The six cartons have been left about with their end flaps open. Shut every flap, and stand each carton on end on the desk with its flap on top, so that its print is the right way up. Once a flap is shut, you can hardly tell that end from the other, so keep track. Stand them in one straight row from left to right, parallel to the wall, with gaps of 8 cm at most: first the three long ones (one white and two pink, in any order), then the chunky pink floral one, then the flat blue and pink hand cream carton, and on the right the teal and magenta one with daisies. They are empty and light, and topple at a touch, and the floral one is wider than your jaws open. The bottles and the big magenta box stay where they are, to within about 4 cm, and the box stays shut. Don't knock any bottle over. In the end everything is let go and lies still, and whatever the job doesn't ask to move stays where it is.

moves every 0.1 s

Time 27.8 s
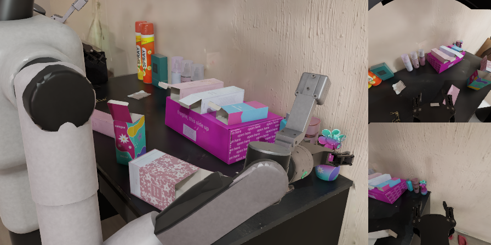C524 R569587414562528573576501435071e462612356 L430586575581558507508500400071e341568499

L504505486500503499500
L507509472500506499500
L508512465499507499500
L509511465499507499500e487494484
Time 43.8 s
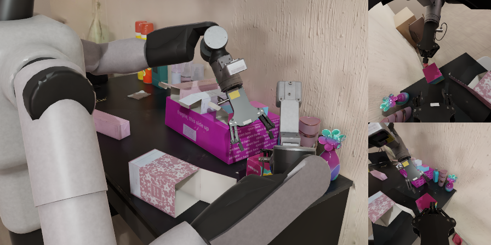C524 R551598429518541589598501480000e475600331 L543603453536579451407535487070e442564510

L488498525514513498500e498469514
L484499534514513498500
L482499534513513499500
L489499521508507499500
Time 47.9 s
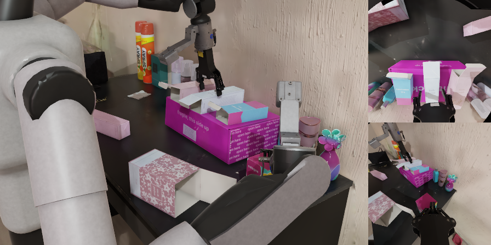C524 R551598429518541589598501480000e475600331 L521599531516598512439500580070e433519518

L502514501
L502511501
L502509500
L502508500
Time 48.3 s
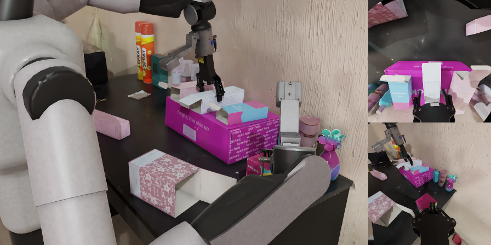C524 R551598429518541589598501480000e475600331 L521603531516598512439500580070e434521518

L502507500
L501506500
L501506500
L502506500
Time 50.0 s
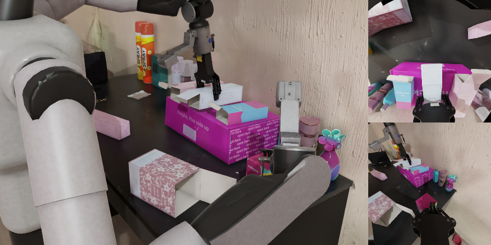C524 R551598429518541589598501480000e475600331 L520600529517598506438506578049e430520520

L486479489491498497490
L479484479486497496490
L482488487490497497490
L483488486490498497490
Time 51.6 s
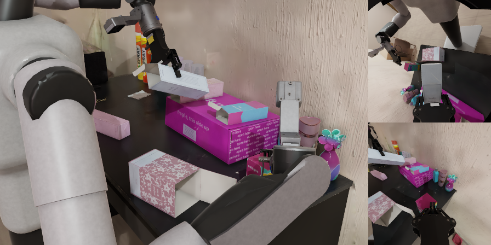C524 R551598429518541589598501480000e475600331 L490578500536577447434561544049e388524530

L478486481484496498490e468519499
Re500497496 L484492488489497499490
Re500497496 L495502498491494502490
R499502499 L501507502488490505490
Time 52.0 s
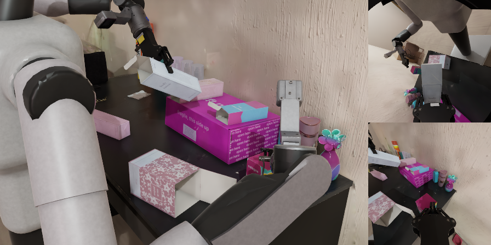C524 R551597429518541590598501480000e476600330 L486576496540567437431567527049e381528530

R499502500 L501513504486488507490
L503514505486488507490
L504514505487488507490
L505514505487488507490
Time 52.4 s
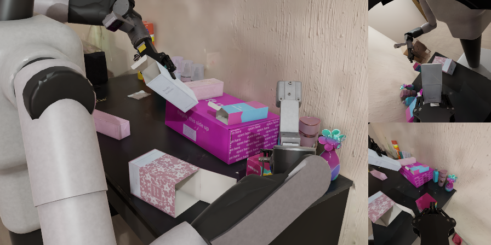C524 R551598429518541589598501480000e475599330 L488580497545558432422562502049e380531530

L505514504486489507490
L505515504486489507490
R492496512499498500500 L505513504488490506490
R484492524498496500500 L504511503490492505490
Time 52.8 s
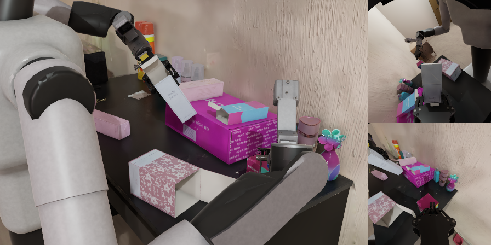C524 R549598432516542589598501482000e476599331 L490585498551549429418554479049e380533530

R480487530498494500500 L504510503491492505490
R488490520499496500500 L502508502495495503490
R489490520499496499500 L502507501495495503490
R484490525498496500500 L504508502492493504490
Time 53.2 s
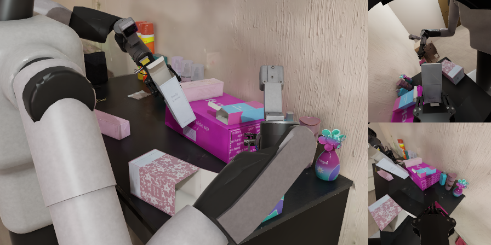C524 R542594441510545589599502488000e482599334 L491587499555544429418547467049e380534530

R480487529498494500500 L504511502491493505490
R488490519499496499500 L502508502494495503490
R488490519499496499500 L503508502494495503490e499508500
R483490525498496500500 L504509502492494504490e500509501
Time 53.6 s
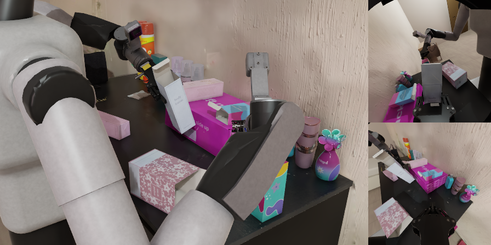C524 R536591450504547588600502494000e488599339 L493590499558540429419538455049e380536531

R480486530499495500500 L504511503491493505490
R487489520500496500500 L503508503495495503490
R487490519499496500500 L504508502495495503490
R483490524498495500500 L506510503492494504490
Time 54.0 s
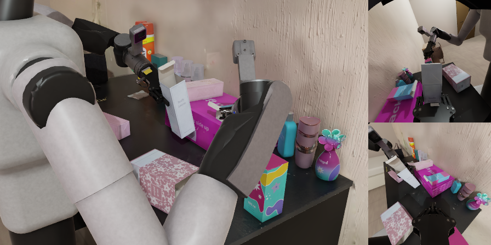C524 R529588459498549587600503501000e493599345 L495593500562535430422529445049e381538531

R481487528499495500500 L506512503492494504490
R488490520500497500500 L504510503495495503490
R490492516500497499500e513494511 L503508502495496503490
R491494515499498500500e513493510 L504507502495496503490
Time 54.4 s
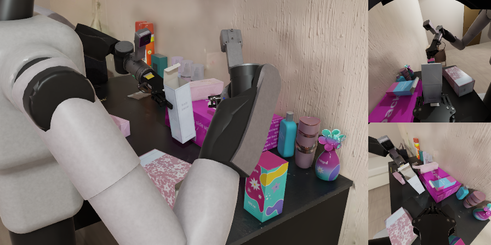C524 R523585468493550586600503506000e498598352 L497596501565532431425521438049e383539531

R491494513498498500500 L503508502496497503490
R493494511499498500500 L503506502497497502490
R495495509 L502505502497498501490
R496496508500499500500 L501504501497498501490
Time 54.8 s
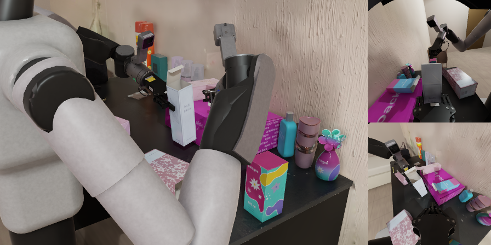C524 R519583472491551585600503508000e501596355 L498598502567530432427516434049e384540531

R497497507499499500500 L501505501
R498497506 L501504501499499501490
R498497505500499500500 L502503501498499501490
R498498505e507494501 L502503501498498501490
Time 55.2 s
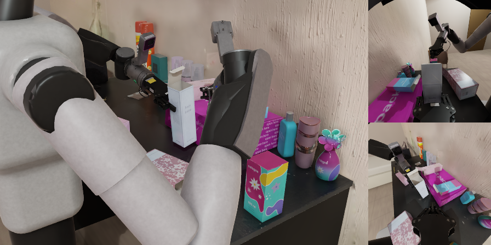C524 R518582474490552585599504510000e503596358 L499599502568529433428514433049e384540531

R498498505e507493500 L501504501
R500499502 L500502500
hold
hold
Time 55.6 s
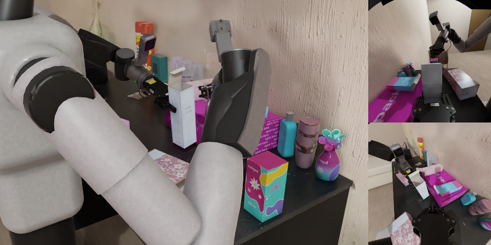C524 R517582475489551585599504510000e505594358 L499599502568529433428513432049e385541531

hold
R492495511498497500500 L503505502496497503490
R483490522497494500500 L505510503492494505490
R479485529498493500500 L506514504491493505490
R488489519499496500500 L503510503494496503490
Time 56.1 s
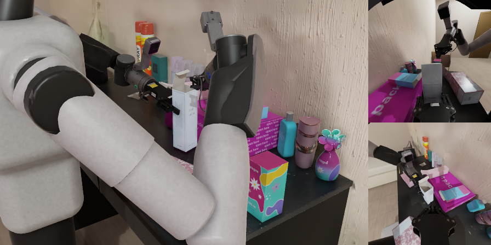C524 R511579483483554582598505517000e510589365 L501602503572526436433502426049e386542532

R489492518498497499500 L501512501498498502490
R483491523497496500500 L501516501
R479489527497495499500 L500519500499499501490
R488491518499497498500 L500513500
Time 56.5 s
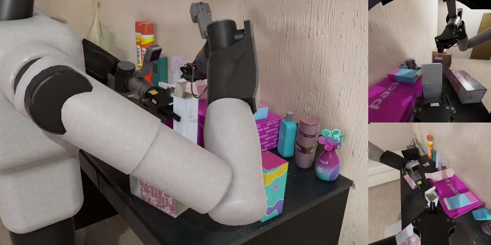C524 R504576491478557579597506522000e517580372 L501608503573526436434500425049e388544532

R486491518498496499500 L500507500
R482490523497496500500e512475524 L501504501
R478487528497495499500 L500505501
R486491519499496499500 L500504501
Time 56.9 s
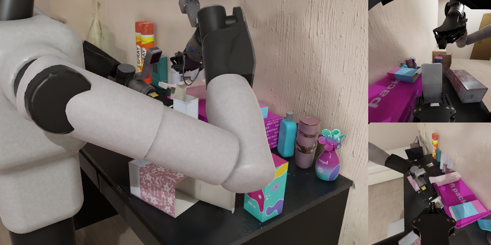C524 R497572500474560576596507528000e521571381 L501609503573526436434500425049e389545532

R488501517493497496500 L500504501
R487510521486496493500e513443530 L499504500
R488510522484496490500 L499504500
R495510520484498488500 L499504500
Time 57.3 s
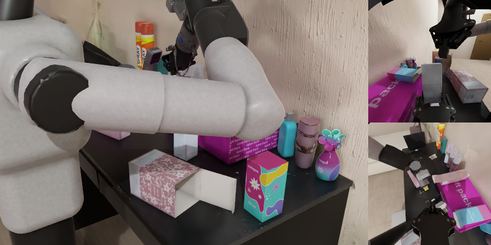C524 R491577507475575561595506531000e524553392 L502609503573525437434500425049e390545532

R495514517484498488500e491434537 L499504500
R496516516484498488500 L499504500
R508517508491499492500 L499503500
R515518500497500497500e499482499 L499503500
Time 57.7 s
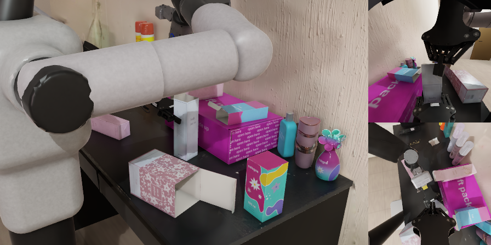C524 R490584511483587547594501533000e520535402 L502609503573525437434500425049e390545532

R523514489e506485484 L499504500
R526505482 L499504501
R522506482 L499503500
R519513483 L499503500
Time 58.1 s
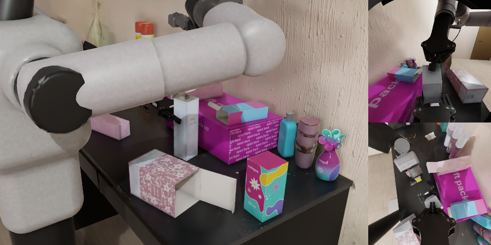C524 R500588505484587547595500532000e523532396 L502609503573525437434500425049e390545532

R512520487e505494485 L499503500
R508524491e503495491 L499503500
R505514495 L499503501
R502504498 L499503501
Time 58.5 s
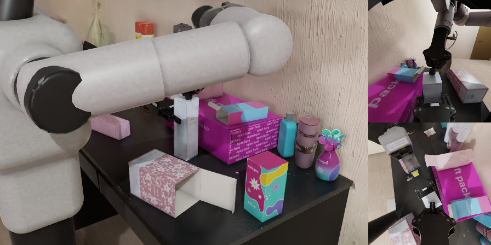C524 R502594502483587547595500533000e524530392 L502609503573525437434500425049e390545532

R502493496 L499503500500500501522
R503483494 L499503500500500501522
R504480488 L494500505500500500516
R505484485 L490496509
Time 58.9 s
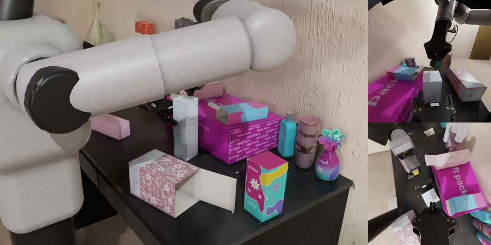C524 R504590499484587546595500532000e525528389 L500610504572526436434499425069e389545532

R505490485e501482483 L490495511
R504493489e499481488 L493495508
R504496494 L494495507e490503498
R501498498 L494496507e490503498
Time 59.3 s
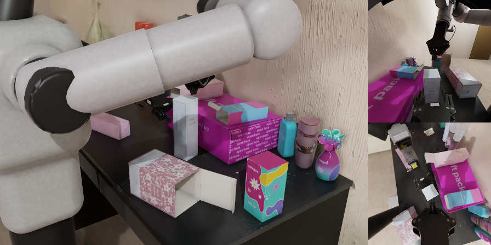C524 R505587495484587547595500532000e525523385 L497609507572526436434499425069e385545531

L494496507
Re497489500 L495497505
Re496487500 L496497505
L496496505
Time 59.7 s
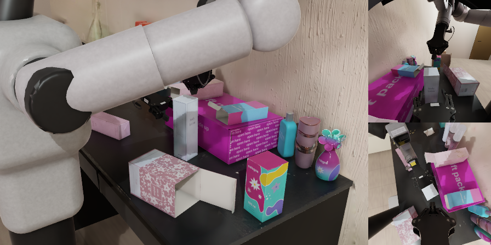C524 R505587495484587547595500532000e524520385 L494609509572526436434499425069e383545531

L496495505
L498496504
L500497502
Re497492500 L500497501
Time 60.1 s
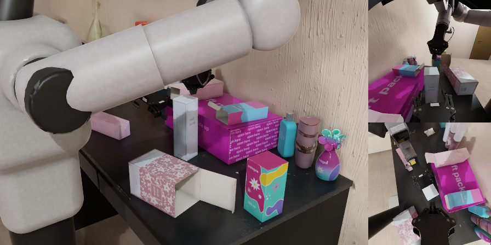C524 R505587495484587547595500532000e524520385 L493608510573526437434499425069e382545531

Re497492500 L500497500
L501497500
L501498500
hold
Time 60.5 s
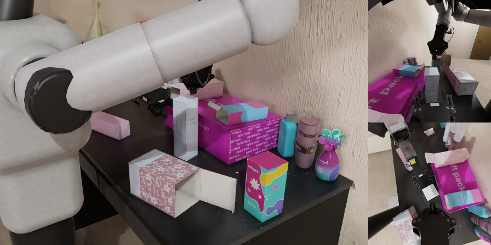C524 R505587495484587547595500532000e523518385 L494608510573526437434499424069e382545531

hold
hold
hold
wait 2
R507500490 L490509501508503501500
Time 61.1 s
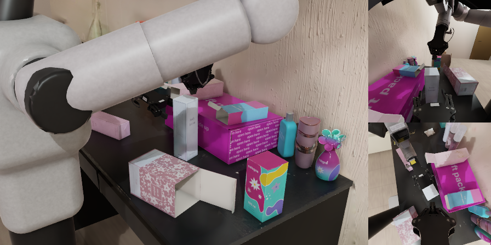C524 R505587494484587547594500533000e523518384 L493608510572528436433501425069e382545531

R514500479 L480519503515505501500
R520500474 L482515504517505501500
R520499474 L488509501517506501500
R512499485 L493500500517507500500
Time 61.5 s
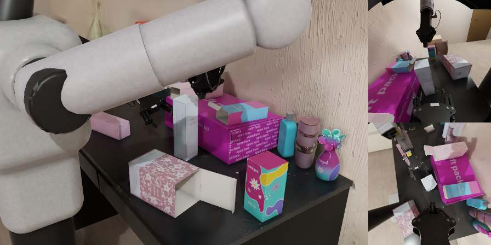C524 R511587485484587546594500533000e524518376 L486614511565545439427518434069e378542530

R506499495 L494498500517506501500
L497496501517506501500
L498493500517506500500
L500491503517506500500
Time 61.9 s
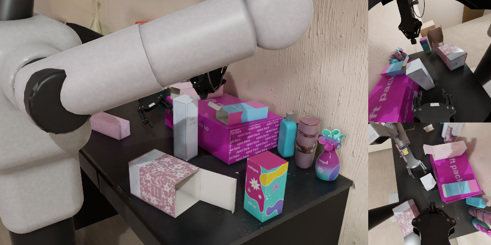C524 R512587485484587547595500533000e525518374 L484614511559561447421532448069e374540529

L500489504517507500500
L502487506518507500500e495500498
L504487508517507500500e497500499
Re498494501 L506486510516507500500
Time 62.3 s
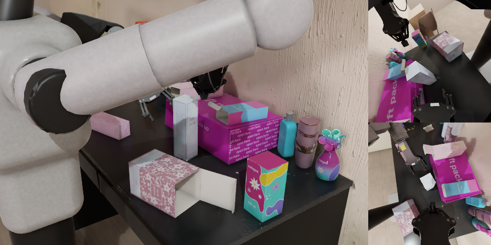C524 R512587485484587547595500532000e524517374 L485609515553574458416542466069e373539529

Re498493501 L507486512517508501500
L512483513517509500500
L515483514517509500500
L518484512517509501500
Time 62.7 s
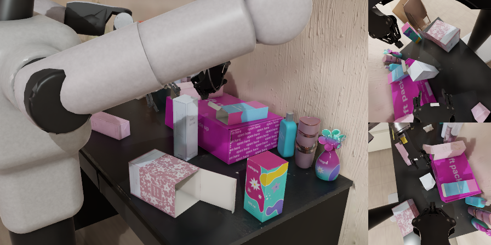C524 R512587484484587547595500532000e524516374 L489604520547583472412546489069e378536530

L521484509516509502500
L523483503516510502500
L523483501516511501500
L522483499516511501500e526492502
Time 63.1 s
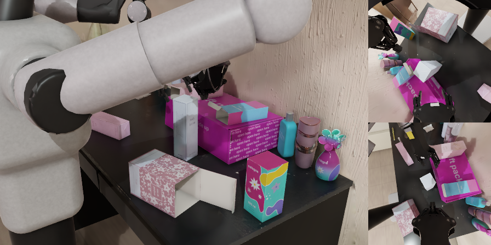C524 R512587484484587547595500533000e524516374 L497598522542590486411544513069e389531531

L520484500515511502500e526491501
L518487502514512502500
L516488508515512502500
L513490515514512502500
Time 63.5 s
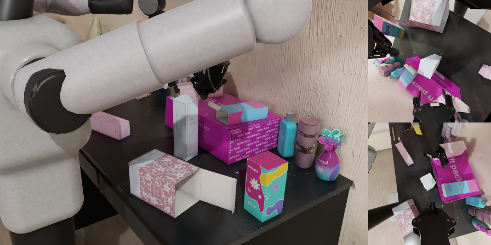C524 R512587484484587547595500533000e524516374 L504592525538593498414536537069e398527531

L510492520514513502500
L507496526514512502500
L506497527513513502500
L504500530513513502500
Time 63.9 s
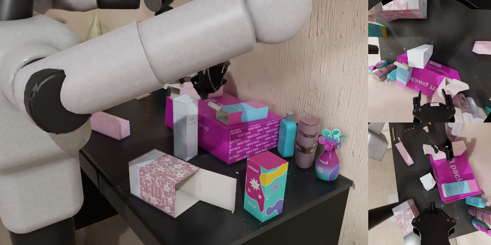C524 R512587484484587547595500533000e524516374 L507590535536593510423524559069e403525530

L502502532513512502500
L500504530511511502500
L500505525509510502500
Re498495501 L500506520508508502500
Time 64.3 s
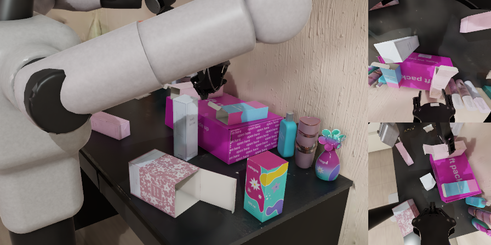C524 R512587484484587547595500533000e524516374 L508591547537591519434511574069e404525530

Re498495501 L500505510504504501500
L499505508502503501500
L499505511504504501500
L499505511504504501500
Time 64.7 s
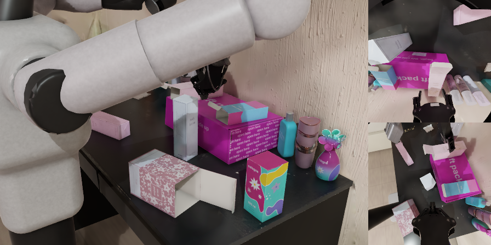C524 R512587484484587547595500533000e524515374 L508592551537590523438506578069e404525530

L499505507502504501500
L499504507502502501500
L499504507502502501500
L500504506502503501500
